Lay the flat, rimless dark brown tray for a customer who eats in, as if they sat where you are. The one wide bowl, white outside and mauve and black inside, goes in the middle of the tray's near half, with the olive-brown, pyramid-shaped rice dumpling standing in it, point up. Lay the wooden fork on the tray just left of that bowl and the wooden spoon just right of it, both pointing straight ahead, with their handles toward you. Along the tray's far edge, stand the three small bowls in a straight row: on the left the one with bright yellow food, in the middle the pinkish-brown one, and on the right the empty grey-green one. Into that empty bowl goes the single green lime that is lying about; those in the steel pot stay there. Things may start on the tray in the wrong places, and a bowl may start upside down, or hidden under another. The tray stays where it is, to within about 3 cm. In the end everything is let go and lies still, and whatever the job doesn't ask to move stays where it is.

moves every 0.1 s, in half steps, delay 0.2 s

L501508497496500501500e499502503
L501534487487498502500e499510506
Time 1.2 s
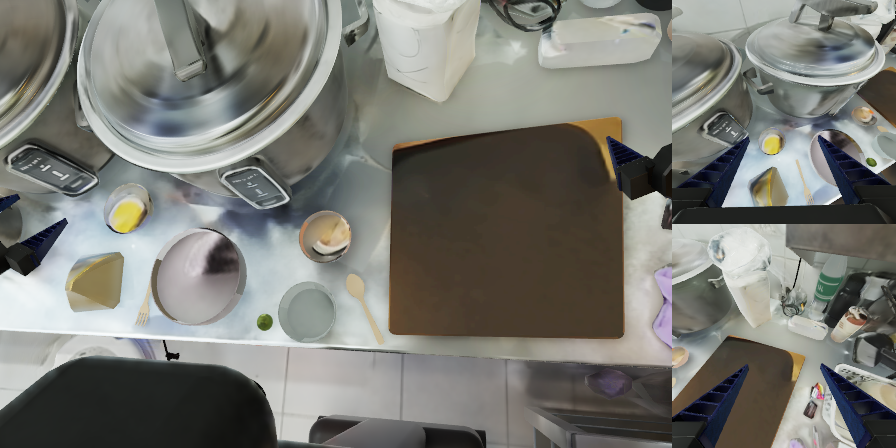C569 R561648321472557577594500534103e573625206 L355649311537556574590498456103e332617194

L500564476475496502500e499522513
L497590463465494505500e499532520
L490602456458488509500e498538526
L479604451455480511500e500540532
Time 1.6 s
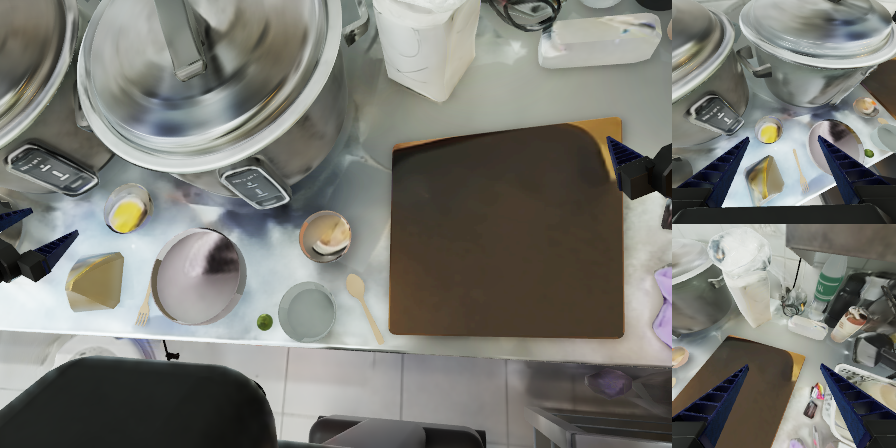C569 R561648321472557577594500534103e573625206 L353661306533569564592493460103e332620197

L468596449455476516500e500542536
L458584451459472521500e502540539
L455566458465468524500e504536541
L455548465471466525500e502532539
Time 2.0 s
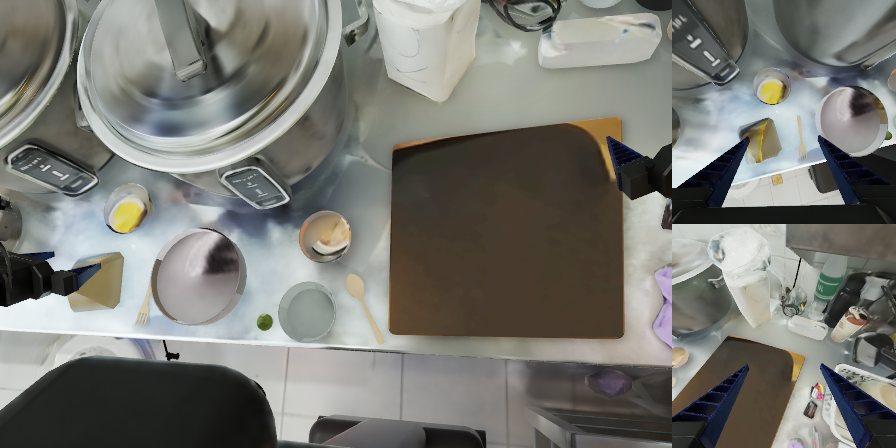C569 R561648321472557577594500534103e573625206 L344684294509592539599497484103e332629204

L459528475479470522500e503526537
L469514482487476516500e504520527
L483508490492486510500e503512515
L496504498498496504500e501506509
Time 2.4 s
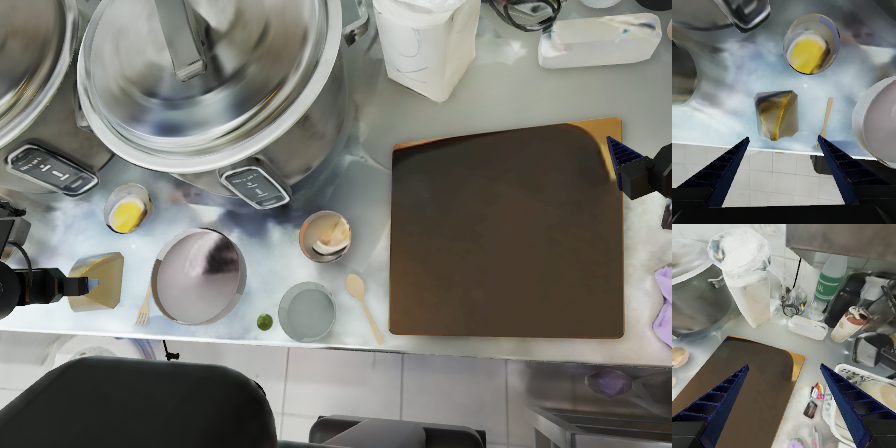C569 R561648321472557577594500534103e573625206 L335689288488596525599511505103e332633210

hold
hold
hold
hold
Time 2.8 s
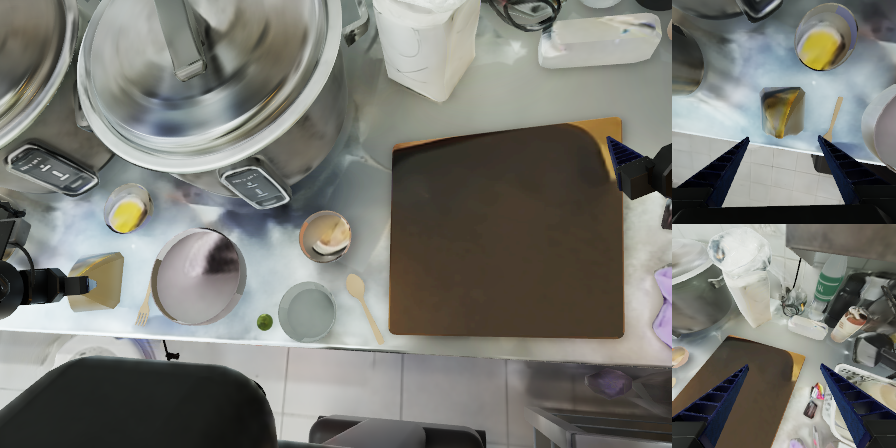C569 R561648321472557577594500534103e573625206 L335689288487596524599512505103e333634211

L498512504
L496522505500502500500
L495528503e493482497
L495524503e492476498
L492524498498502501500
L492528503
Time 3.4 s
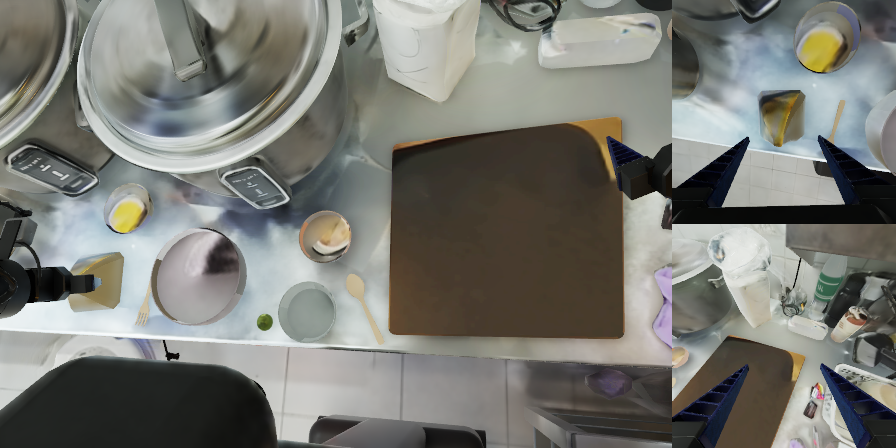C569 R561648321472557577594500534103e573625206 L334694290488596525599512504103e332634211

L493530504
L496528505
L496524505497502499500
L497520502
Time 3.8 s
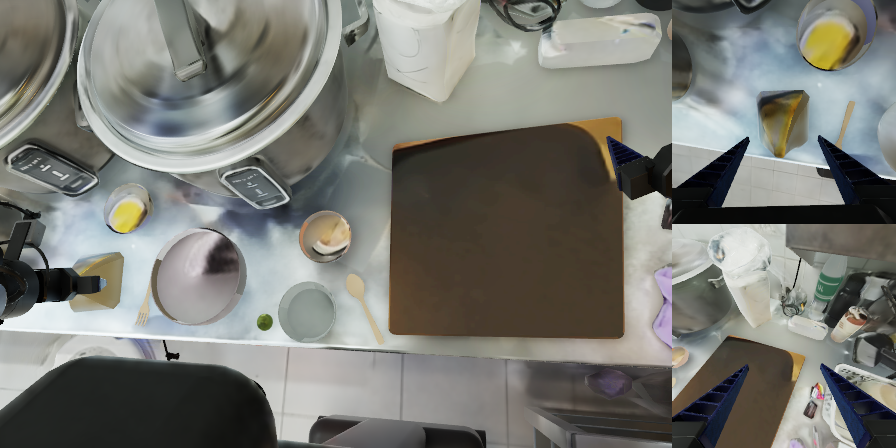C569 R561648321472557577594500534103e573625206 L333700291487596525599512503103e332634211

L496518505
L496518505
L498518504
L498516504
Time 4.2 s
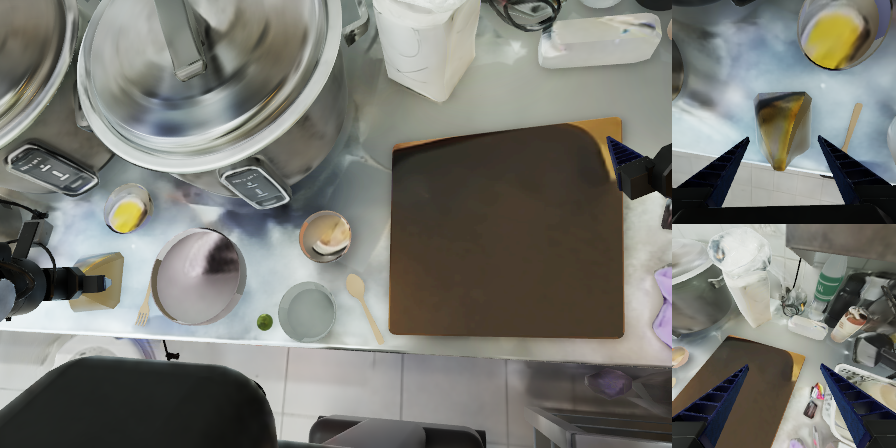C569 R561648321472557577594500534103e573625206 L332703292488596524599512503103e333635212

L498514504
L498512501
L498512501
L498512501
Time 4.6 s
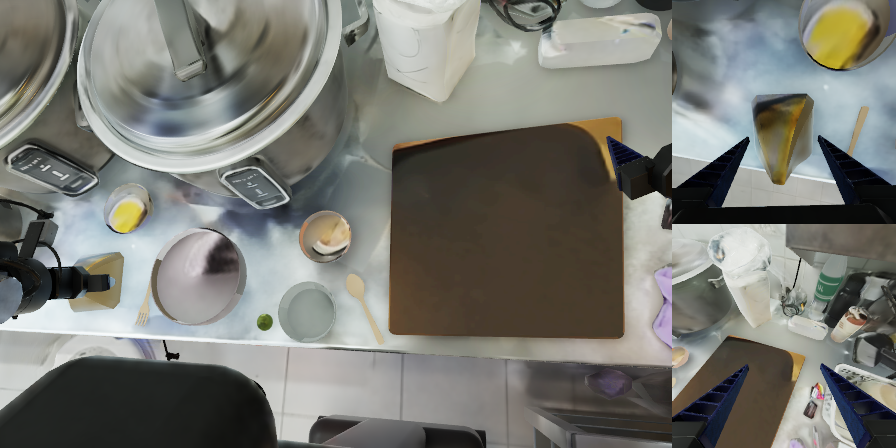C569 R561648321472557577594500534103e573625206 L332706292488596524599512503103e333636213

L499510503
L499510503
L498508501
L498508501
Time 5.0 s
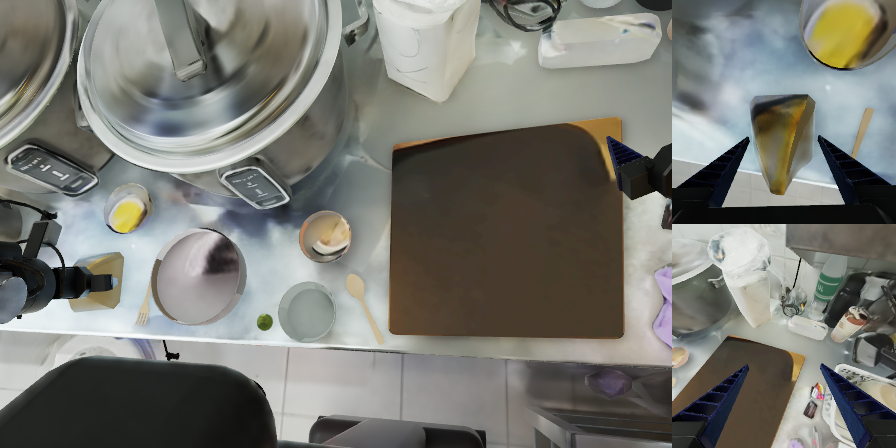C569 R561648321472557577594500534103e573625206 L332708293488596524599512503103e333637213

L497508502
L498510501
L498510501
L499510503
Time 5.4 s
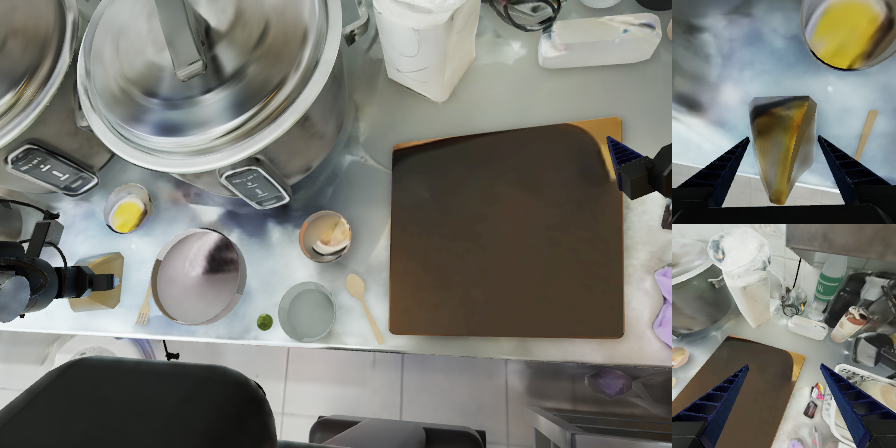C569 R561648321472557577594500534103e573625206 L331710293488596524599512503103e334637214

L498510504
L498508501
L500506500500500500460
L500504500500500500460
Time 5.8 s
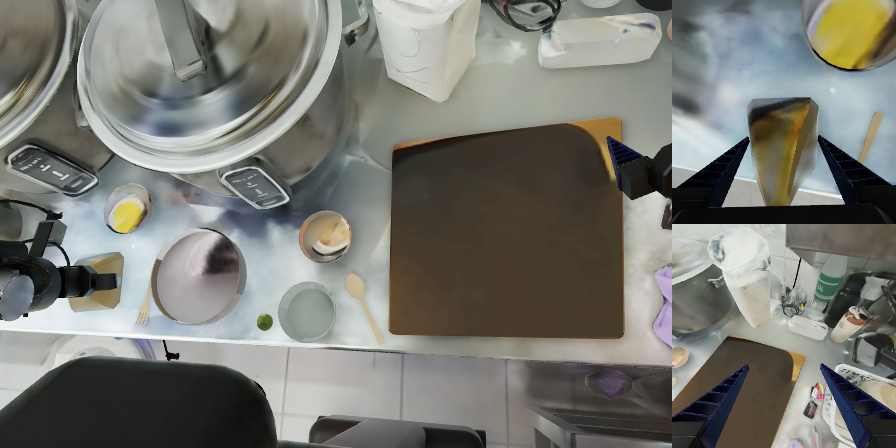C569 R561648321472557577594500534103e573625206 L331711294488596524599512503103e334638214

L500500500500500500460
L500500500500500500460
L500500500500500500460
L500500500500500500460
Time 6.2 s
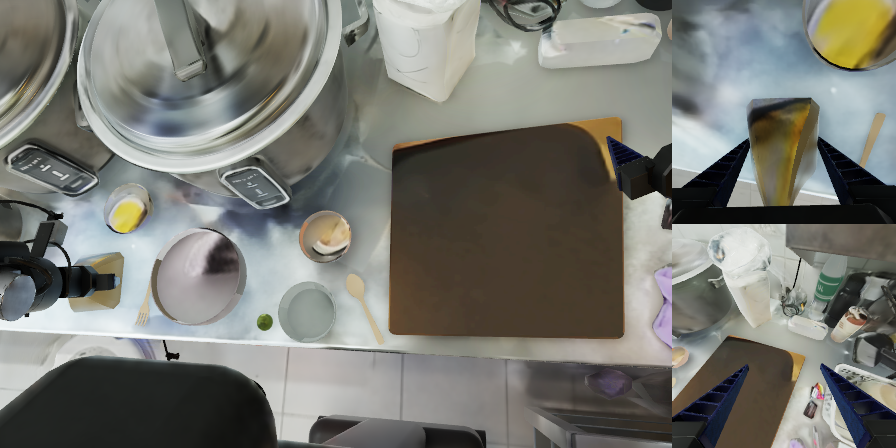C569 R561648321472557577594500534103e573625206 L331712294487596524599512503096e334638214

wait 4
L500488500
L500478500
L497470499
L497468499
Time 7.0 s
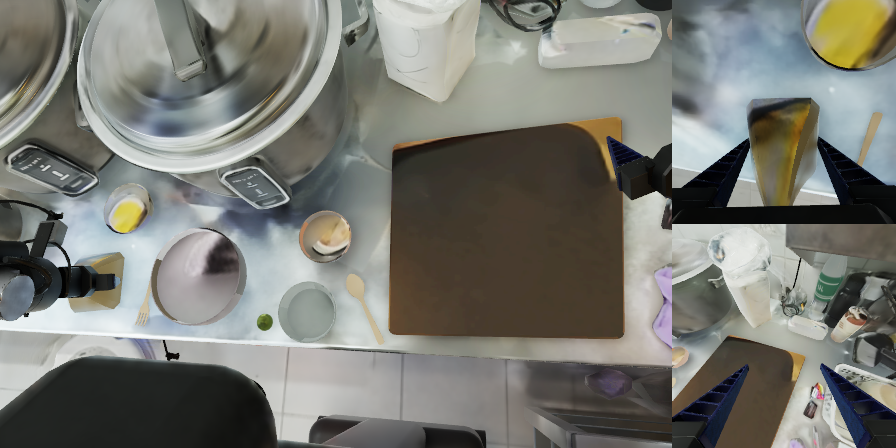C569 R561648321472557577594500534103e573625206 L332710294488596524599512503096e334638214

L497468502
L497468502
L497468499
L497474499
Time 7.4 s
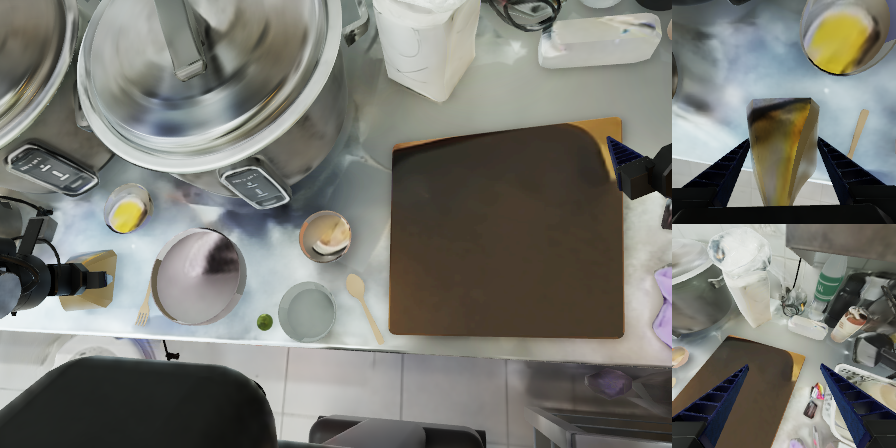C569 R561648321472557577594500534103e573625206 L332703294488596524599512503095e333635214

L497474502
L498472501
L497468502
L498468501
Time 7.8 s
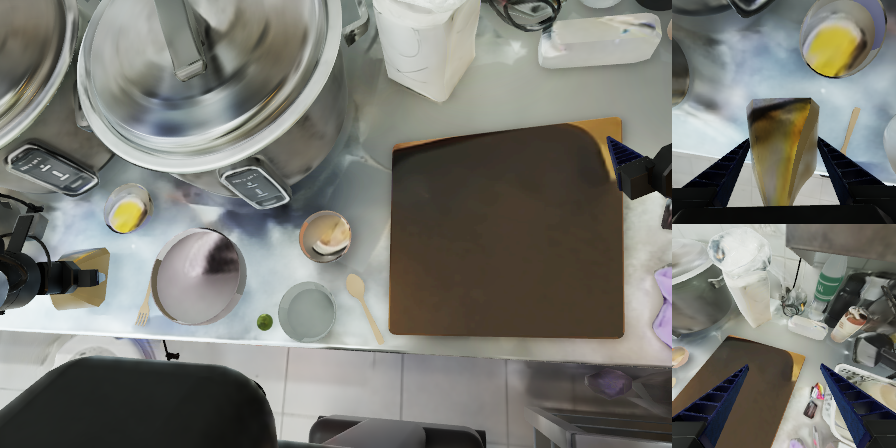C569 R561648321472557577594500534103e573625206 L332699294488596524599512503095e332633214

L496470501
L497470499
L497470499
L498478501e493474500
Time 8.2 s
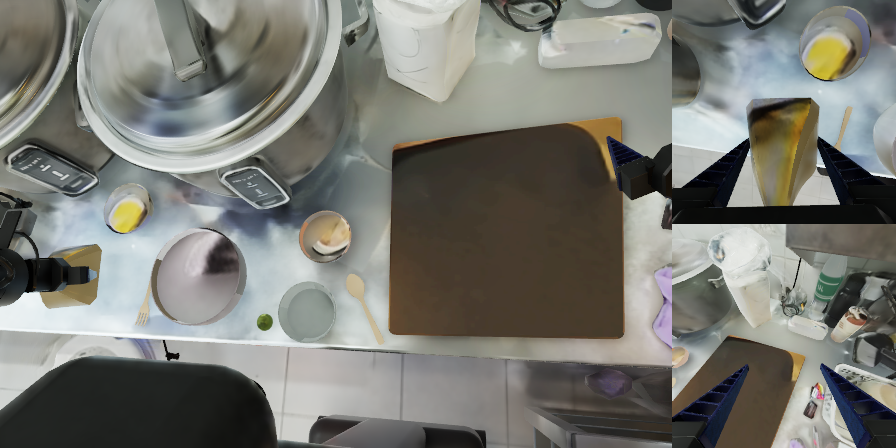C569 R561648321472557577594500534103e573625206 L332692293488596524599512503095e331630215

L497490502e493478497
L496496501
hold
hold
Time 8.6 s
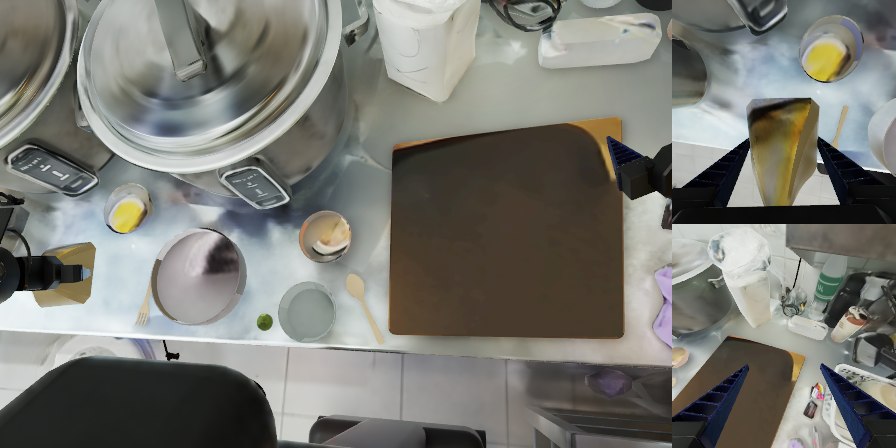C569 R561648321472557577594500534103e573625206 L332690294488596524599512503095e330628215

L498490501
L498484501
L498480501
L500480500
L498486501e496480498
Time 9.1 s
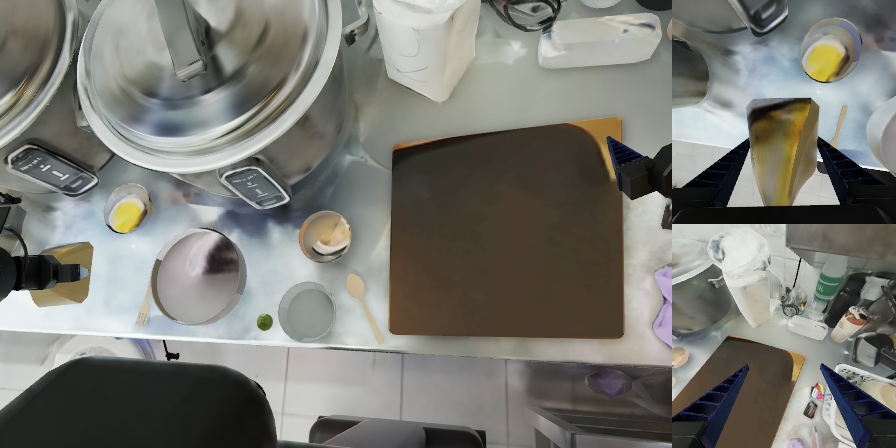C569 R561648321472557577594500534103e573625206 L331688294488596524599512503095e330626215

L498494501e496484498
hold
hold
L503500501500504500490e502502499
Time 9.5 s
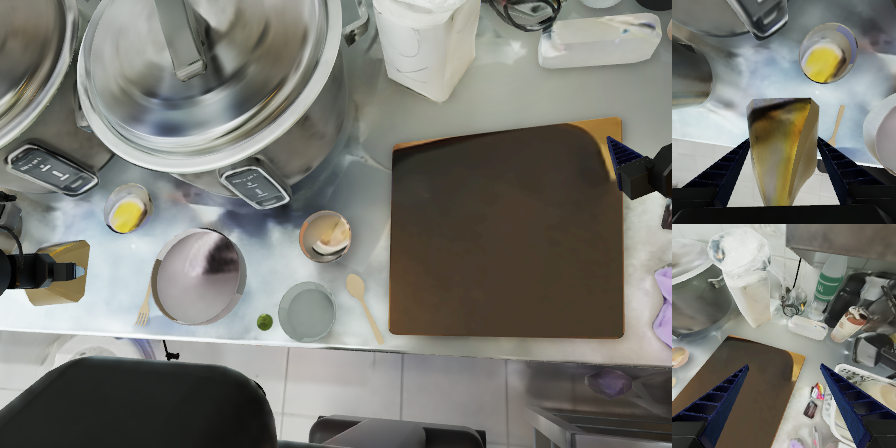C569 R561648321472557577594500534103e573625206 L332686294488596524599512502095e329625215

L517504503500514500490e501504502
L537508509499526498490e501506509
L557510512496540498490e502508518
L572510514495550496490e501510523
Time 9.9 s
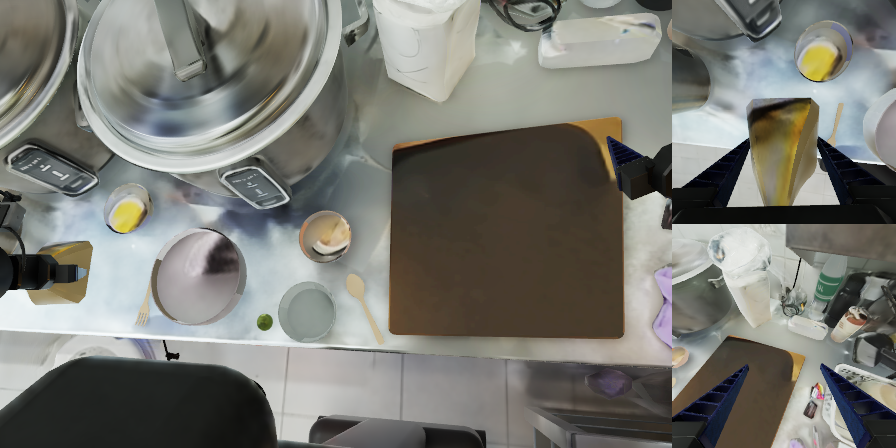C569 R561648321472557577594500534103e573625206 L336688295492597525599512488095e329625217

L584510513496560498490e504512527
L592508511498568497490e505512528
L599508508499572496490e504510531
L602506504501574497490e505510533
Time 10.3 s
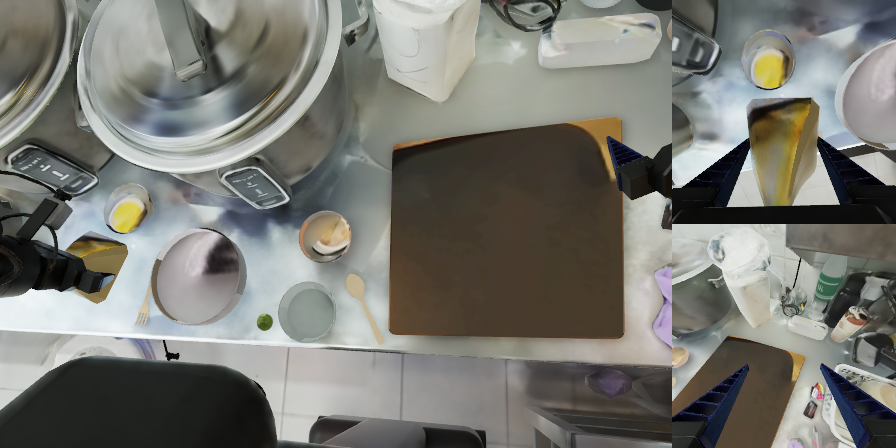C569 R561648321472557577594500534103e573625206 L354690297505597522583509445095e330627222

L601504497501576497490e506510534
L596502493502576499490e506508534
L591500489503574498490e508506533
L586498485505570497490e507506532
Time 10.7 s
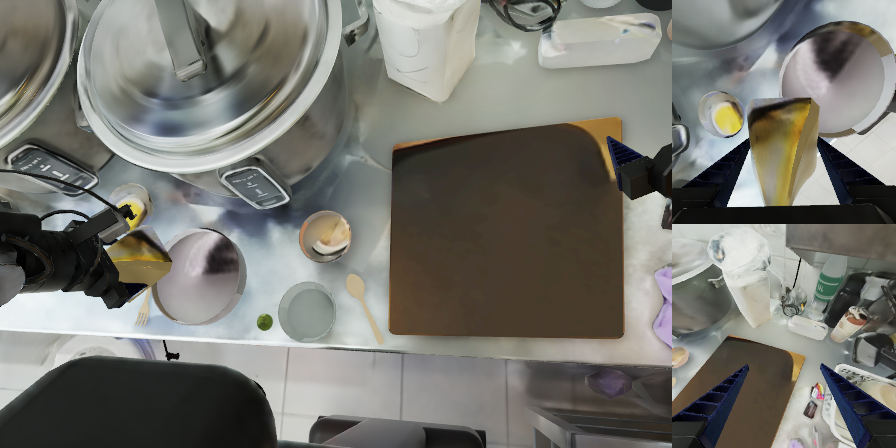C569 R561648321472557577594500534103e573625206 L374691296517597517542508409095e331629228

L575498483505562497490e507504529
L565498482503556498490e506502527
L552496484503546498490e506502523
L538496489503532498490e504502517
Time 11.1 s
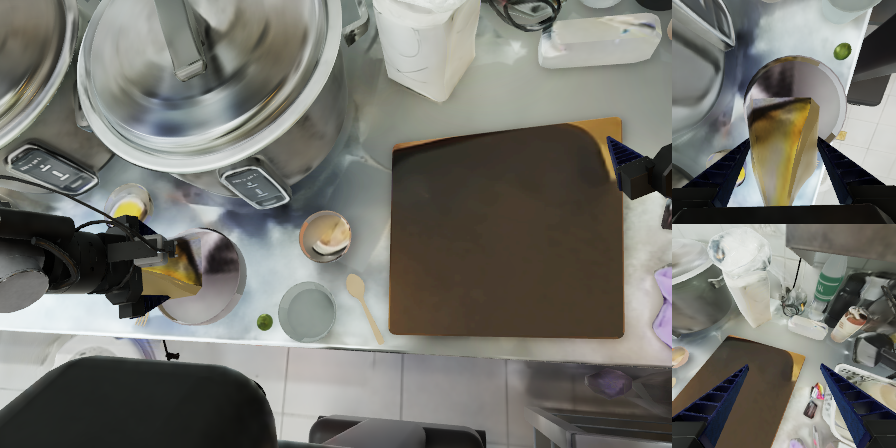C569 R561648321472557577594500534103e573625206 L389691292525596510499511401095e332630233

L522498493502518499490e504500509
L511498498502508499490e501500504
L504500499
hold
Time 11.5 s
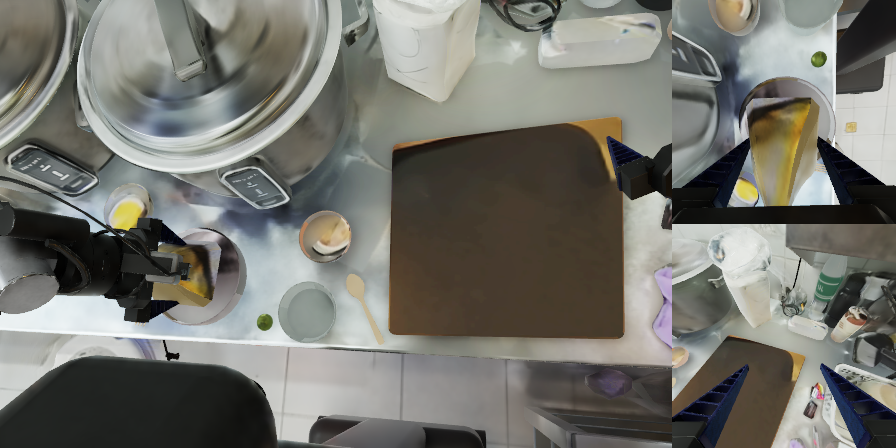C569 R561648321472557577594500534103e573625206 L393690291526596508488512401095e333630236

hold
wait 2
L502510499
L502522499
L504530495
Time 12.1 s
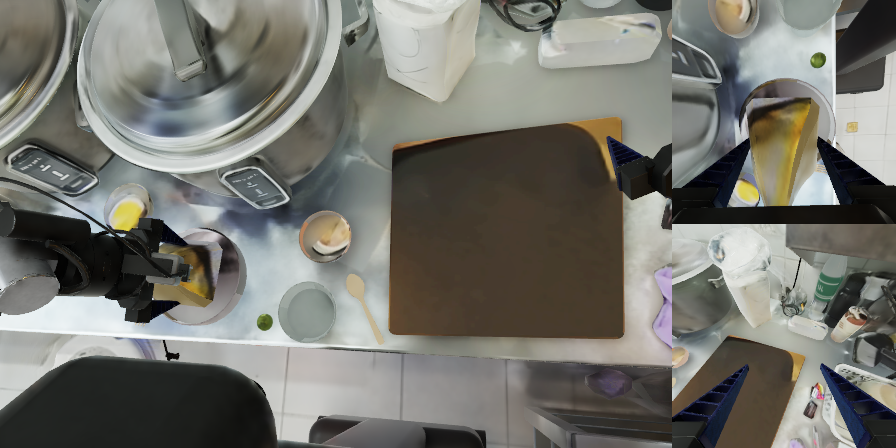C569 R561648321472557577594500534103e573625206 L393691291526596509487513402095e333630235

L502522496
L502522496
L501526497e499498498
L499524496e497492499
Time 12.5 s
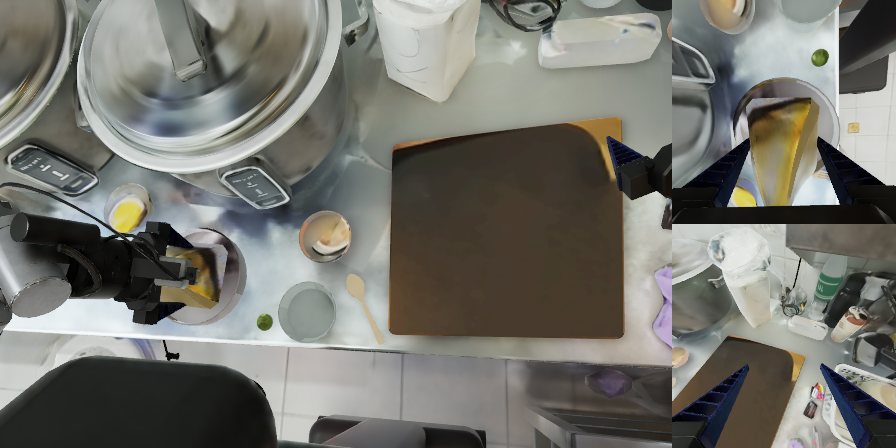C569 R561648321472557577594500534103e573625206 L393696291526596509487513402095e333632234

L496514498498500501514
L499506498498500501509
L498502501498500501507
L497500499
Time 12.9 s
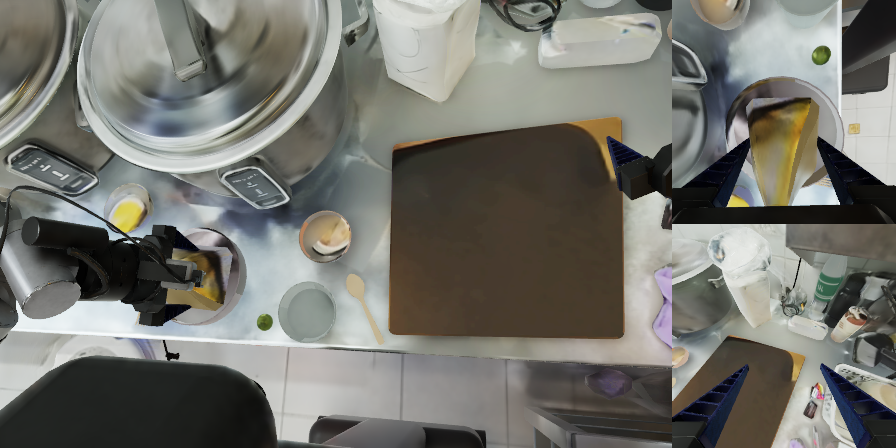C569 R561648321472557577594500534103e573625206 L394699290527596509487512402101e333632234

hold
hold
L496490498
L493478497
L491472497
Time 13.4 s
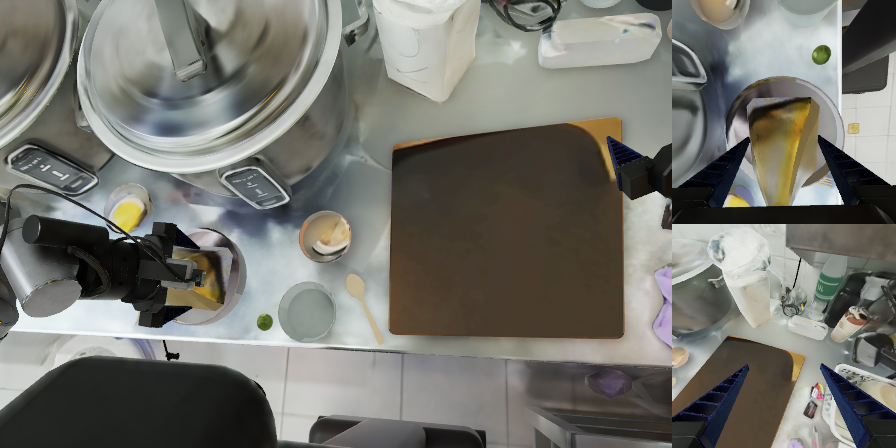C569 R561648321472557577594500534103e573625206 L393697290527596508487512402102e333631234

L492482496
L493482497
L492476496e491468497
L491472497e489464495
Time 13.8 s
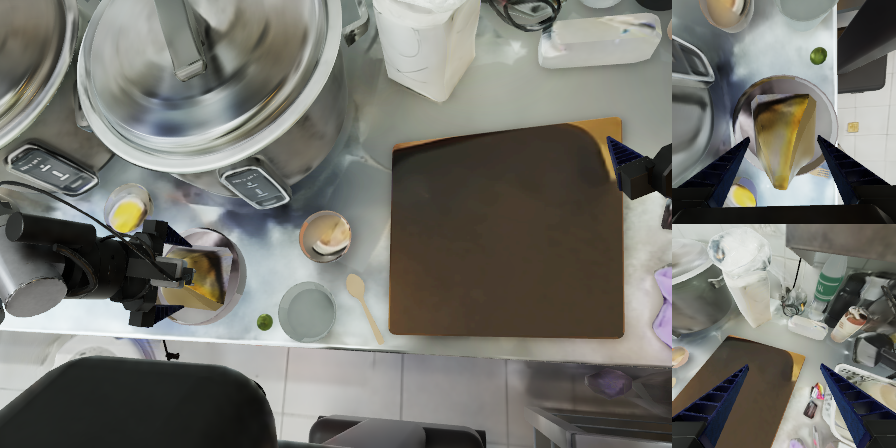C569 R561648321472557577594500534103e573625206 L392693290527596508487512402102e332627234

L491474497
L492474496
L492480496
L486486497
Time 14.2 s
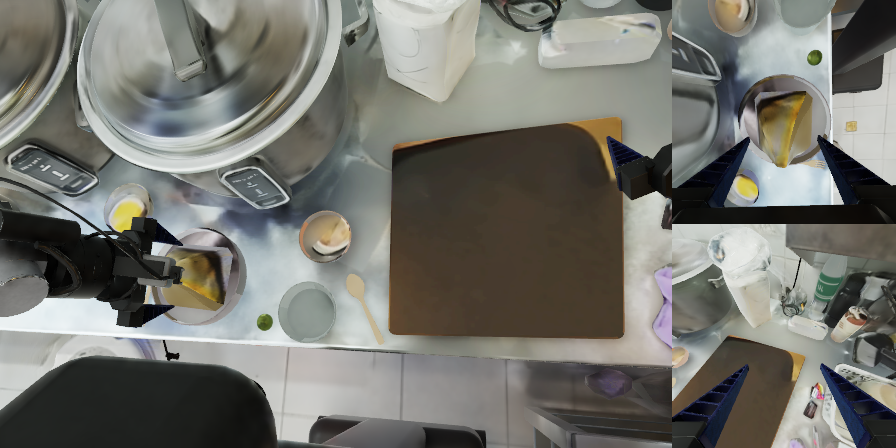C569 R561648321472557577594500534103e573625206 L390688289527596508487512402102e330623234

L477486498
L473486499
L473486499
L473488499
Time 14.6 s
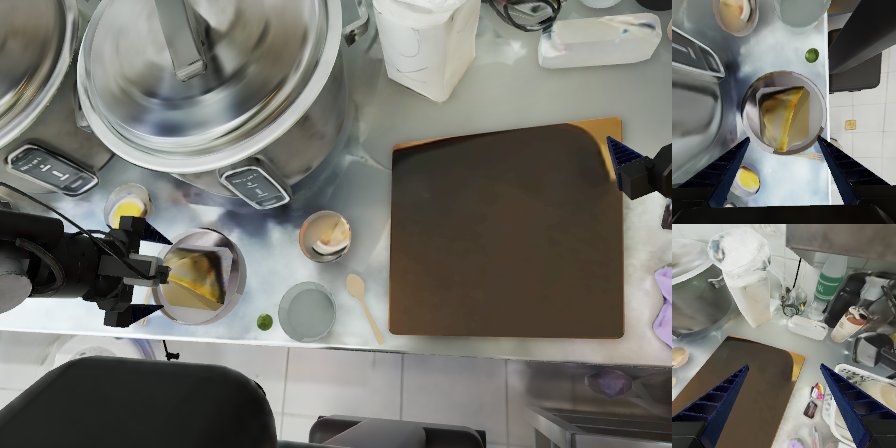C569 R561648321472557577594500534103e573625206 L386684289527596508487512402102e329620231

L480492499
L487496499
L489498498
L489498498
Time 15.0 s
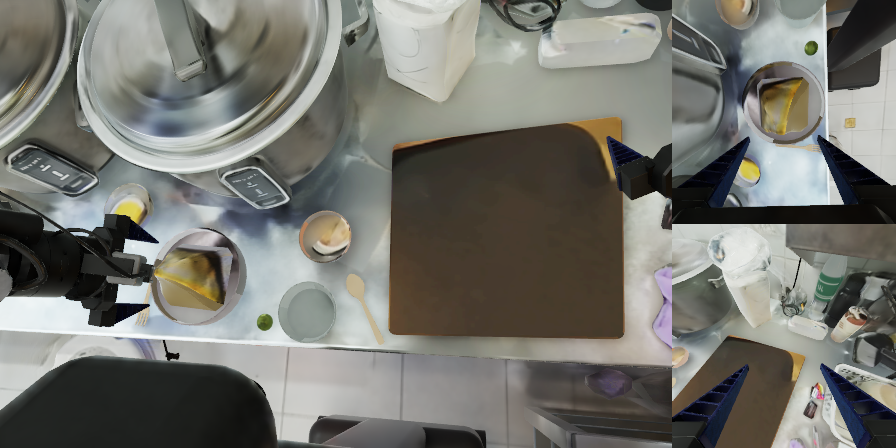C569 R561648321472557577594500534103e573625206 L383682289527596508487512402102e329619229

L490498500
L492498498
L489498498
L489498498
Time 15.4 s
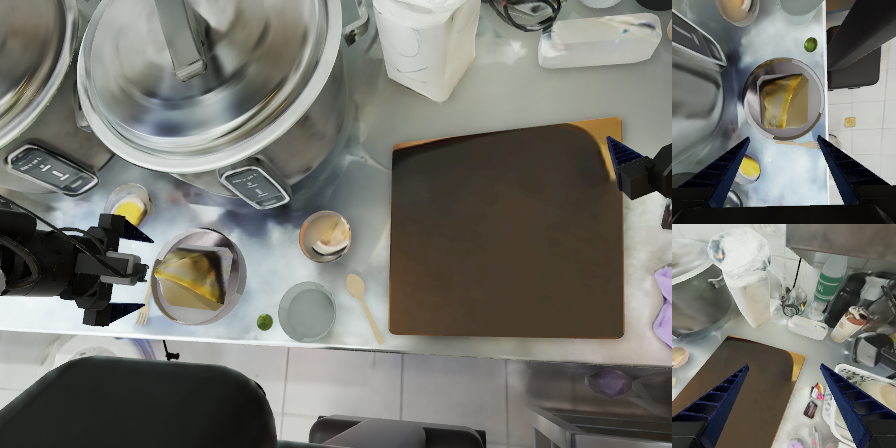C569 R561648321472557577594500534103e573625206 L381682290526596508487512402102e329618228

L492498498
L496498498
hold
hold
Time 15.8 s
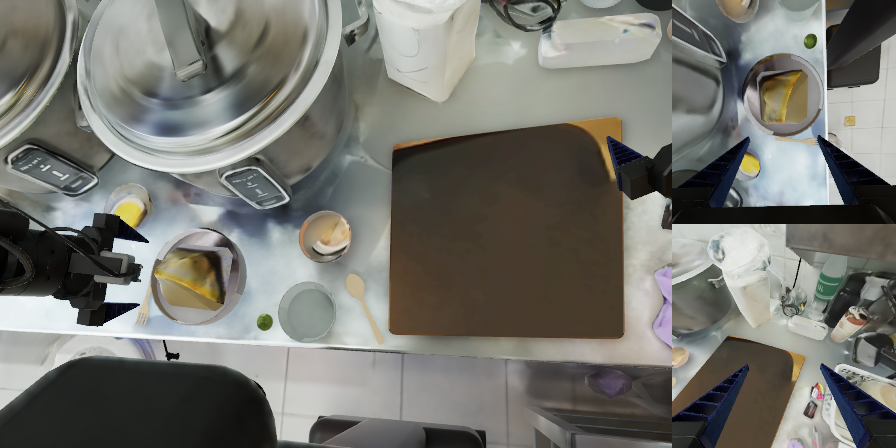C569 R561648321472557577594500534103e573625206 L379681290526596508487512402102e328618228

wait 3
L492508510503490501500e498502494
L469522540509466499500e498500487
L442536571514440500500e498496482
L413542583519426499500e497492481
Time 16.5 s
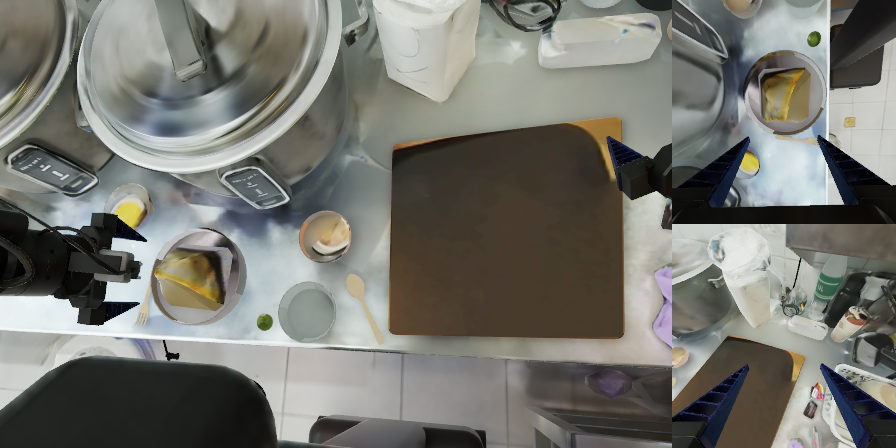C569 R561648321472557577594500534103e573625206 L377683293525596514498515401102e328618226

L403542575522430500500e497490478
L410536556517442500500e498492482
L442522529510466500500e499494491
L475508510504488499500e499496496
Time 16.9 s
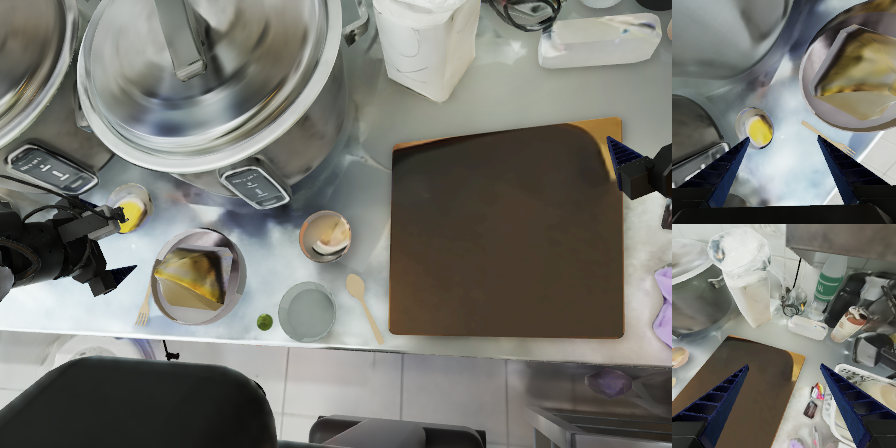C569 R561648321472557577594500534103e573625206 L357691310512591539547529417102e328617222

L496502501
hold
hold
hold
